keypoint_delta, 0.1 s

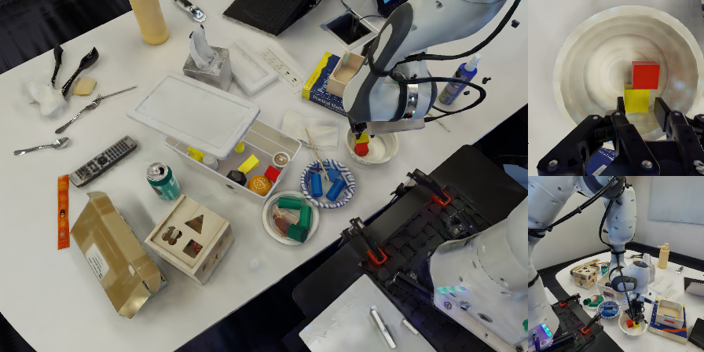R 294 839 558, 0 100 -1, -99 0 -14, 38. Camera 896, 0 89 45, 100 0 0

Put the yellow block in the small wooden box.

R500502501504499501495499499
